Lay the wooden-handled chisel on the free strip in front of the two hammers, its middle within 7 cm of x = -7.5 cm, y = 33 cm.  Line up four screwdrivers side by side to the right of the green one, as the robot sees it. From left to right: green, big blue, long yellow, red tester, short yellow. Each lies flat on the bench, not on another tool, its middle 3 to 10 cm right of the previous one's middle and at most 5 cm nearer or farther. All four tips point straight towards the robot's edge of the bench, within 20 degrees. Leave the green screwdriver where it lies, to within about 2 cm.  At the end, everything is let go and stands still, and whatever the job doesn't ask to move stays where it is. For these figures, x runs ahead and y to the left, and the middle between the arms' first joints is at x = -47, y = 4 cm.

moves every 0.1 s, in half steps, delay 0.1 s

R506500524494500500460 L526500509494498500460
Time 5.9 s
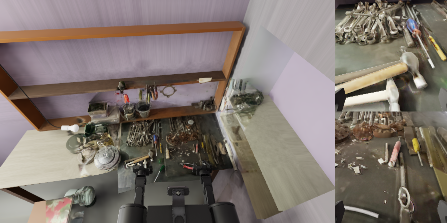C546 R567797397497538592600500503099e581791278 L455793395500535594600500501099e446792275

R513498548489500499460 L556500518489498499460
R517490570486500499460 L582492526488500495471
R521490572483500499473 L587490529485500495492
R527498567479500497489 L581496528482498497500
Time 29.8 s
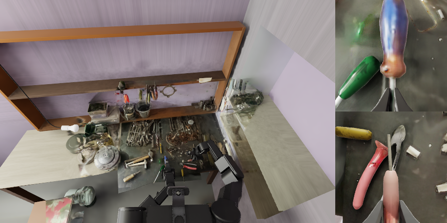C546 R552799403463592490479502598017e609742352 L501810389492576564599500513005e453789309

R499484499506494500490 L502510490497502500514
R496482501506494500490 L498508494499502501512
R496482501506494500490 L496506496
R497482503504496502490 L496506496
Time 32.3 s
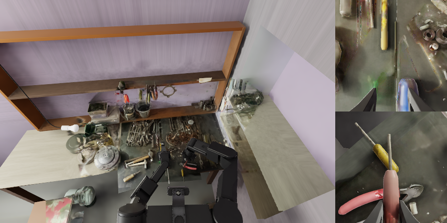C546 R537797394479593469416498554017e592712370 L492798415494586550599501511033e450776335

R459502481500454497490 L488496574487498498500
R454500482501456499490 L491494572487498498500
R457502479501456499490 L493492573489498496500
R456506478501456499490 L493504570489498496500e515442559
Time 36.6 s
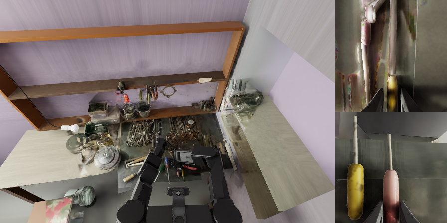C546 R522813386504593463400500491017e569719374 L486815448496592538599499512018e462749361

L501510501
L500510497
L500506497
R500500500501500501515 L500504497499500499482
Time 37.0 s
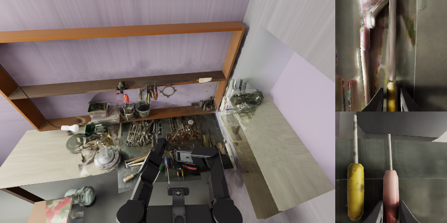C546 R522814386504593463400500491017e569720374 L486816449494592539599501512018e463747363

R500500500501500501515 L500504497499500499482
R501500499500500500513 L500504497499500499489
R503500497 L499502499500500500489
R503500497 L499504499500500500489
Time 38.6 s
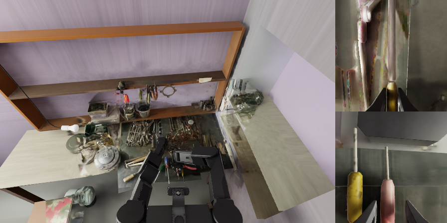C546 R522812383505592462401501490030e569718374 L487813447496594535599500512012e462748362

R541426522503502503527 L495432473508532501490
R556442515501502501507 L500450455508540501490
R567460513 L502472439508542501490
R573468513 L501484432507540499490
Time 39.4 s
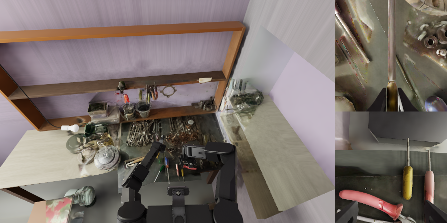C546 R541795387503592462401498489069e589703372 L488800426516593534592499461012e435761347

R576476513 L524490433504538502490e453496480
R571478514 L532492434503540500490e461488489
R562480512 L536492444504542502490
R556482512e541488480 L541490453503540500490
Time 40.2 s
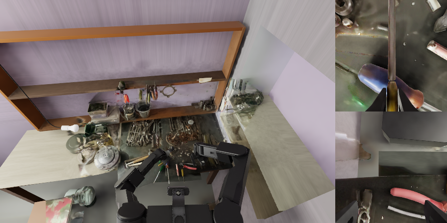C546 R561791388504592462401500489070e603699366 L503801404533592519556497417012e427760344

R505490509 L519490483505536503490
R505490509 L520496480501538501490
R505490509 L512500487501536504490
R505490509 L512500492503534503490
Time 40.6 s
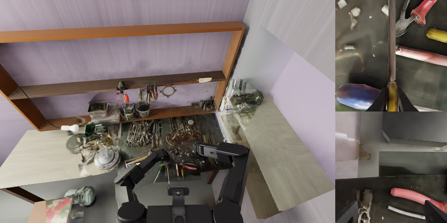C546 R561791388504592462401500489070e604699366 L509799398538592510529499404012e427755349

R505490509 L516496494501536501490
R504490507 L516498494500536500490
R500494506 L519496497500536500490
L517496498501536501490
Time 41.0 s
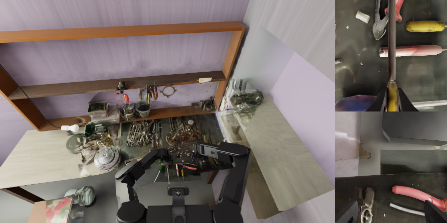C546 R562790389504593463401500490070e604698366 L511800395539592500502499400012e429749353

L511498504501536501490
L508498506501536501490
L504498510503536503490
L504498510503536503490
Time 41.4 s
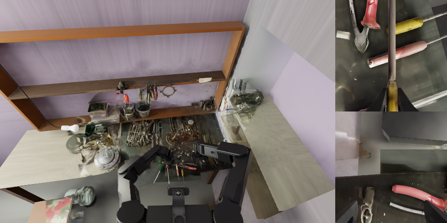C546 R562790389504593463401500490070e604698366 L513799393539592488474499404012e434744359

L505498512501534501490
L506498510501534501490
L508496509501534501490e544470525
L512488511500534497490e544466525
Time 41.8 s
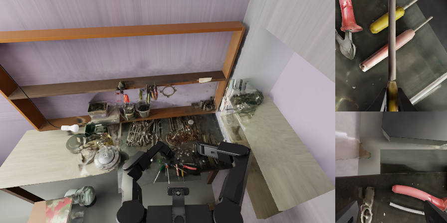C546 R562790389503593463401500490070e604698366 L512801393533592479448499414012e441739364

L508484512503538500490
L517484501500538497490
L510490499505544503490
L504492499508548506490e556394533
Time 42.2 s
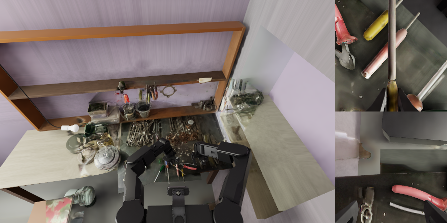C546 R562790389503593463401500490070e604698366 L512800395530590469430499429012e449729369

L503494497507546505490e558410523
L497500497507546507490
L500500494504544504490
L505500493503544503490
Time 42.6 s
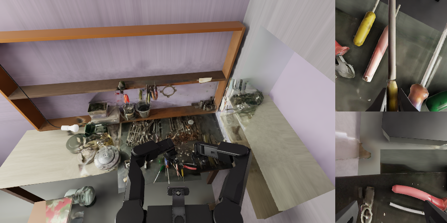C546 R562790389503593463401500490070e604698366 L512799395520591465412500452012e458713373

L506510495503546503490
L503522497503544503490
L503538497503534503490
L498542504503524503490
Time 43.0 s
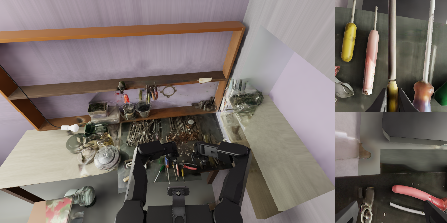C546 R562790389503593463401500490070e604698366 L513802394509592461402501480012e466710374

L497538503501516501490e512538495
L499536499500508503490e500544494
L512528492
L505520503
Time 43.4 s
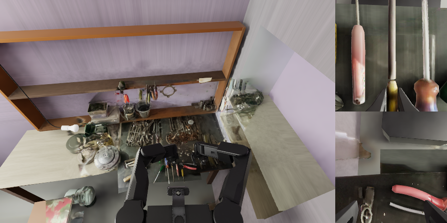C546 R562790389503593463401500490070e604698366 L511809395503592461400499490012e469715373

L507514505
L508514501
L509518495e499524496
L507518496e499526496
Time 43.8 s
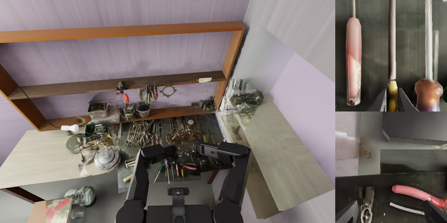C546 R562790389503593463401500490070e604698366 L510812396503592462401498490012e469718372

L513516494
L506508500
L507502502
L508500501501502499515
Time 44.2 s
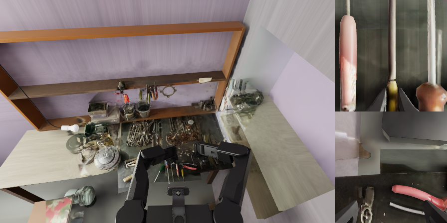C546 R562790389503593463401500490070e604698366 L510814395503592461401499489012e469721372

L510500499501502499515
L510500499501502499513
L509500498
L507500496
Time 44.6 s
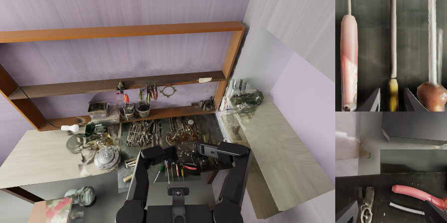C546 R562790389503593463401500490070e604698366 L511814396503592461401499489025e469721372

L507502496
L504502496
L504502496
hold
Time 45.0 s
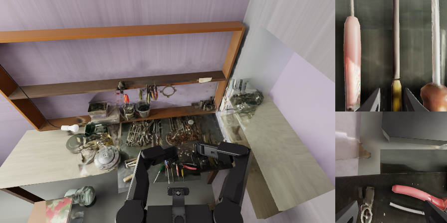C546 R562790389503593463401500490070e604698366 L511814395504592461401499490025e470721372

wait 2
L499470501
L500438500
L501406504500502497540
L492390515503500497540
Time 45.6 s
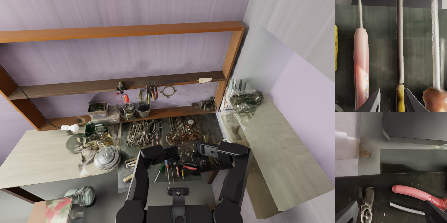C546 R562790389503593463401500490070e604698366 L514808393503592460400499491032e469718372

L483394517501498499531
L488400511499500499512
L492404512
L491404514
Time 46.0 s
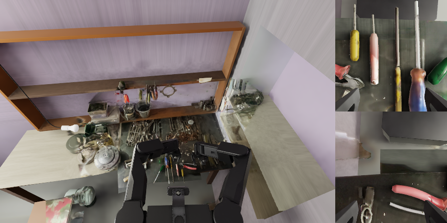C546 R562790389503593463401500490070e604698366 L513789396503592461400499491069e465704374

L488440513
L487476509
L487498501
L487502498
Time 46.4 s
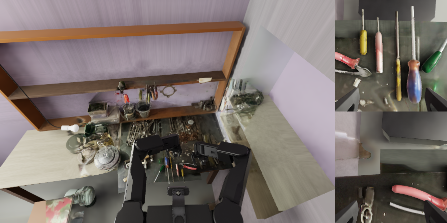C546 R562790389503593463401500490070e604698366 L514779398503593462400500492069e464696374

L487502498
L490502498
L493500498
hold
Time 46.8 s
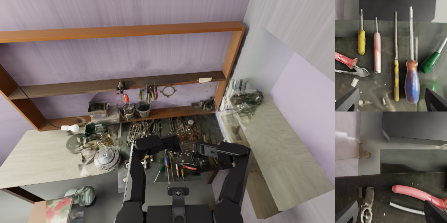C546 R562790389503593463401500490070e604698366 L512779398504592462400500491069e463696374

hold
hold
hold
hold
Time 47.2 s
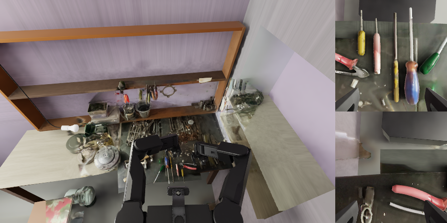C546 R562790389503593463401500490070e604698366 L512779398504592461400500491069e462696374

hold
hold
hold
hold
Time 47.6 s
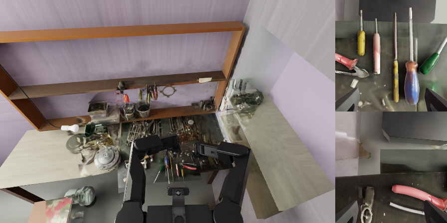C546 R562790389503593463401500490070e604698366 L512779398504592461400500491069e462696374

hold
hold
hold
hold
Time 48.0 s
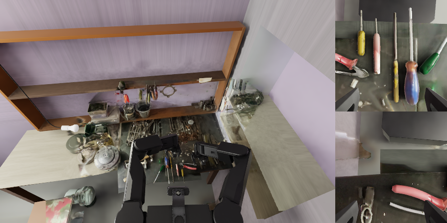C546 R562790389503593463401500490070e604698366 L512779398504592461400500491069e462696374

done
